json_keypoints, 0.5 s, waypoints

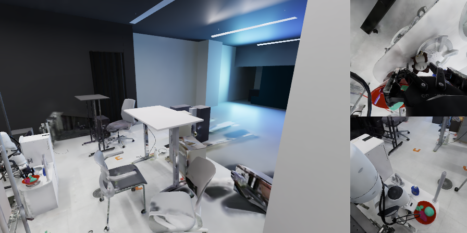R 562 -61 33, 20 -2 -98, 60 79 11, 71. Camera 1112 -2466 1274, 52 81 -26, 84 -54 0
{"arm": {"points": [537.6, -58.6, 150.9, 534.9, -96.9, 28.4, 589.3, -25.0, 38.4]}}

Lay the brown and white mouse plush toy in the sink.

{"arm": {"points": [540.1, -57.1, 144.4, 551.2, -78.2, 24.3, 578.7, -38.7, 29.7]}}
